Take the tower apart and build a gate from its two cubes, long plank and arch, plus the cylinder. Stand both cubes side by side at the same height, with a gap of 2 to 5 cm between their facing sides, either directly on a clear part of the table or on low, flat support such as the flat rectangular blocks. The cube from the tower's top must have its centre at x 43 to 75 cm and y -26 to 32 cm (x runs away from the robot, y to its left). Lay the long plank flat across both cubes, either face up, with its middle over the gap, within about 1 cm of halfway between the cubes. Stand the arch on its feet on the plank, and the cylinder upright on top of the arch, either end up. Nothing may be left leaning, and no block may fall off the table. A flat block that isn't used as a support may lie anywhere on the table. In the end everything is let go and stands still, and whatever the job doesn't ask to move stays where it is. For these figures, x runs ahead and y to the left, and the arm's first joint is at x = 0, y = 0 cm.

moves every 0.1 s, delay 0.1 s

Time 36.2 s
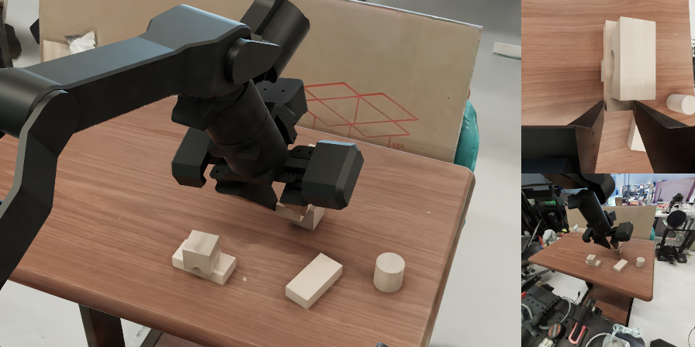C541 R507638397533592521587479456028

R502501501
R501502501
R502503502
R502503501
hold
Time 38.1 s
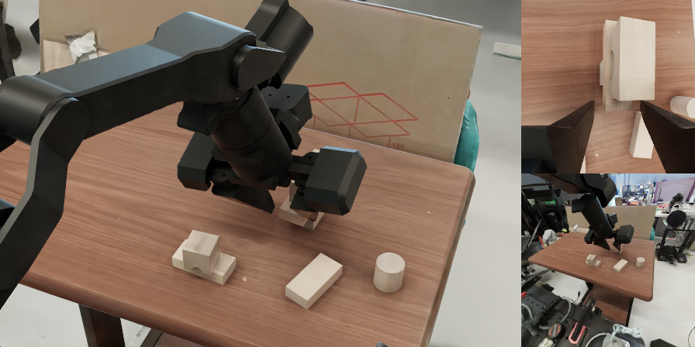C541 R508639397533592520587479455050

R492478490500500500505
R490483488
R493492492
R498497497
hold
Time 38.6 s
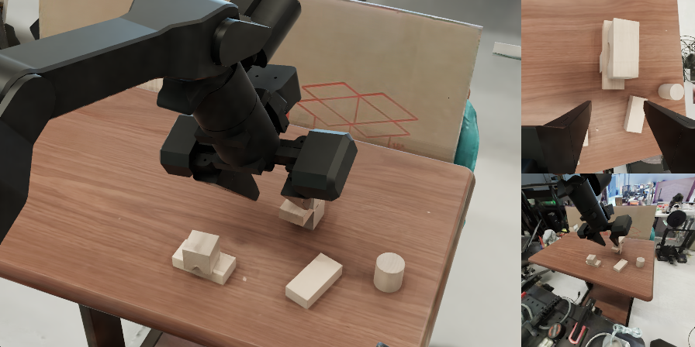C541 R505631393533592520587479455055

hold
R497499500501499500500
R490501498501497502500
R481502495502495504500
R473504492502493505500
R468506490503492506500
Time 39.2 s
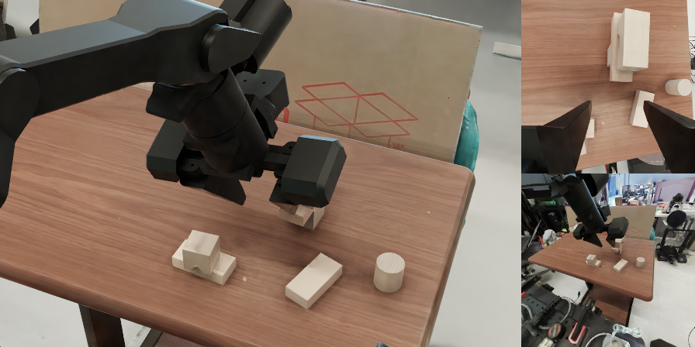C541 R499632391528593524590483459055

R466506487503492506500
R468506486503492506500
R473505487502494504500
R482503492501496503500
R492501497
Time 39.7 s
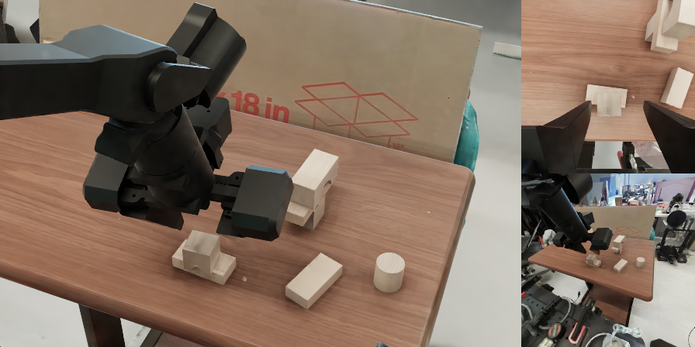C541 R485634385517594530595493469055

hold
hold
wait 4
R501504501
R500509502
R501512502
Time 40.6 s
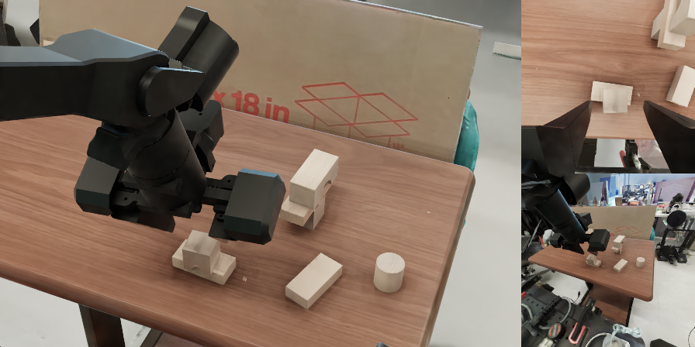C541 R485636385517594531595493469055

R501512503501500500500
R501510501
R500507501
R500503501500500500468
R500501500500500500468
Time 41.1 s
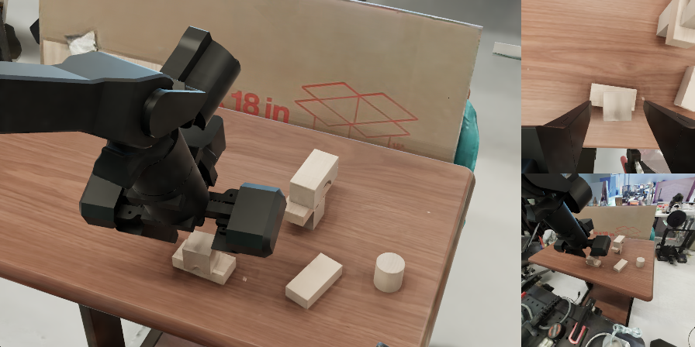C541 R485639386517593531595493469034

R500501500500500500482
R500501500
hold
hold
R500497500500500500506
R500493500
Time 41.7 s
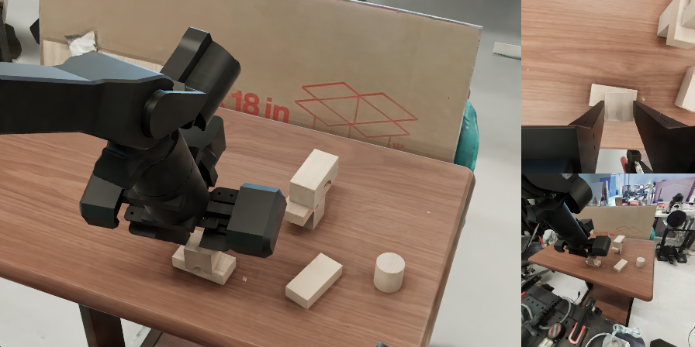C541 R485639386517593531595493469027

R505489506
R510486511
R511485513
R510487512
R506493507
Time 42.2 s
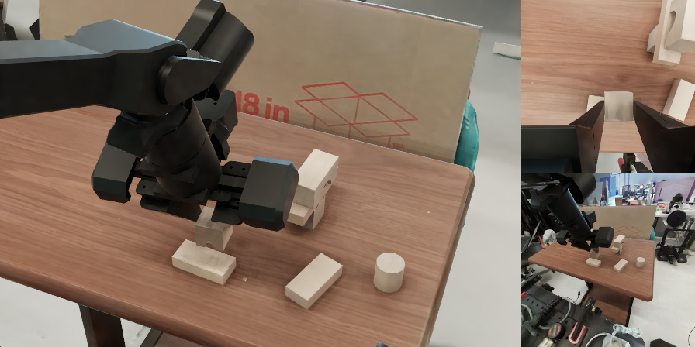C541 R489633391517593532595493469027

R502498502
hold
hold
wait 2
R518507502500505500500
R550521503500514501500
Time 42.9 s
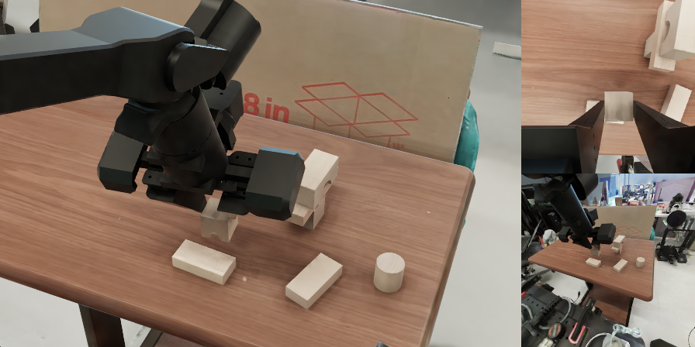C541 R491634392517593531595493468027

R558526500501517501500
R533517497501510500500
R508504500
R498499502
hold
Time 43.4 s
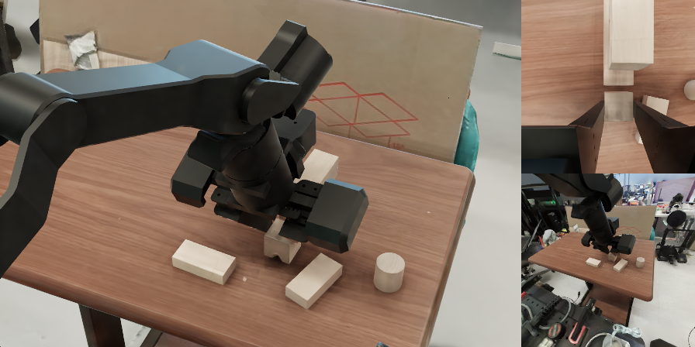C541 R505641392522593529589494454027

hold
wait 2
R500501499
R501504499
R501504499
R500503500
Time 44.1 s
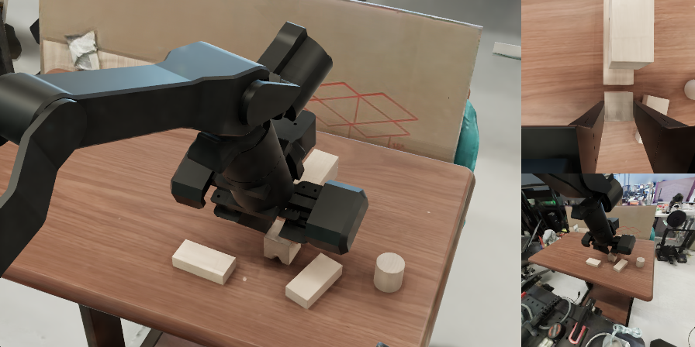C541 R505642391522593529588494454027

R500503501
R500504501
R500503500
R499502500
R500501500500500501520
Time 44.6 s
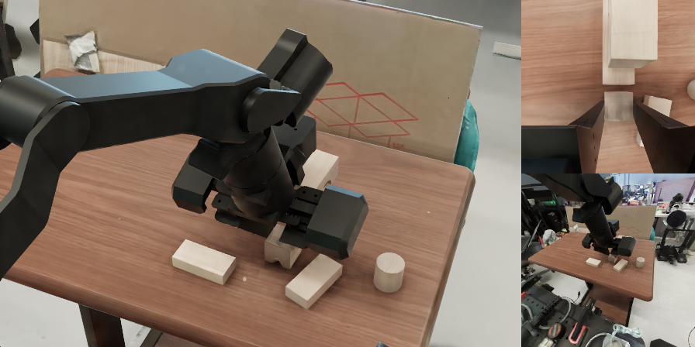C541 R505643391522593529588494454027

R500501500500500501520
R500500501500500500512
hold
hold
hold
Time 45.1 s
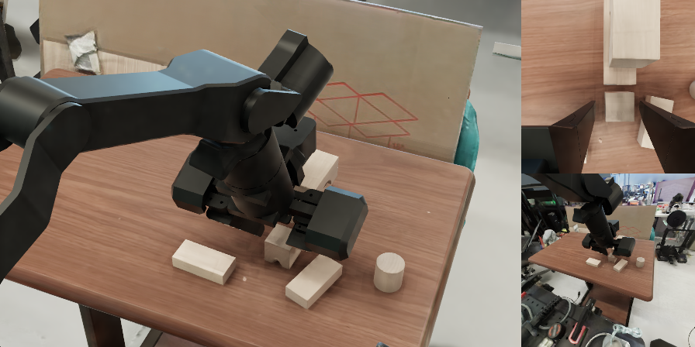C541 R505643391521593529589494454046

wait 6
R501489502502500500507
R502478504505500501507
R505476509507500501505
R507479514508500502500
R505489510505500501500
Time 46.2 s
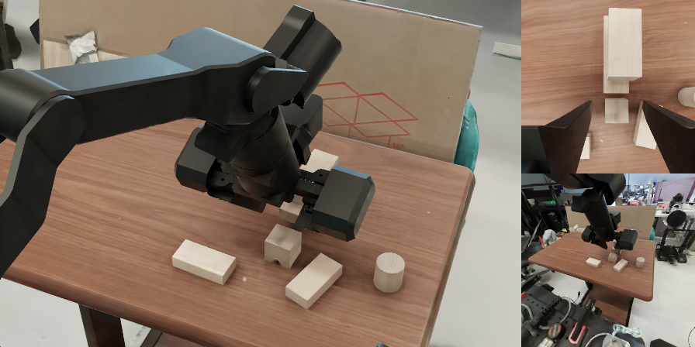C541 R507635395520591536588499453053

R502497504
hold
hold
hold
hold
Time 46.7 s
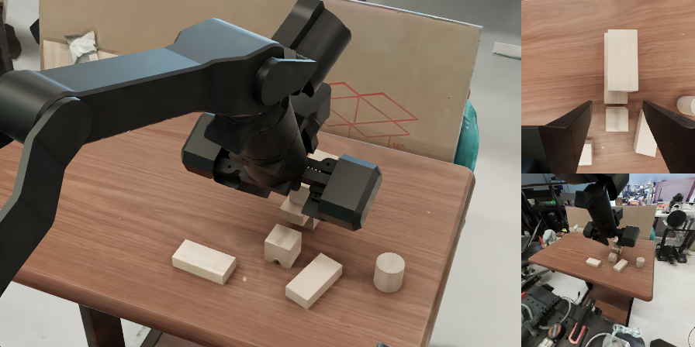C541 R508635396519590538588501453053

R499505501
R500510503
R501513503
R501512503
R501507501
R501505501
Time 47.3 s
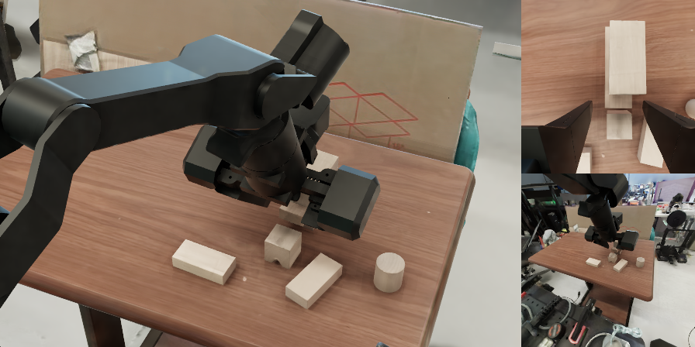C541 R508640397519591538589501454053

R501504501
R500502501500500500468
R500501500500500500468
R500500500500500500482
hold
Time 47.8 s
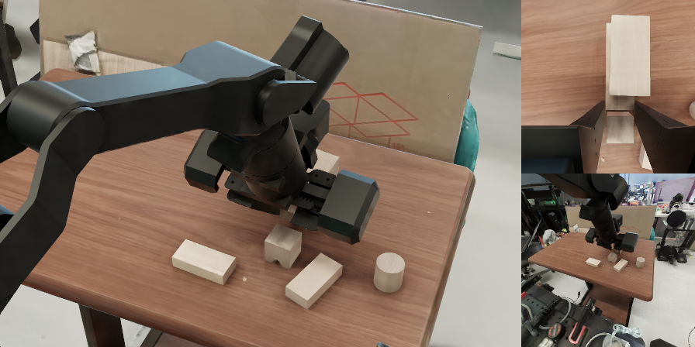C541 R508641397519591538589501454026

hold
hold
R500497500500500500506
R500494500
R497492494
R494489487
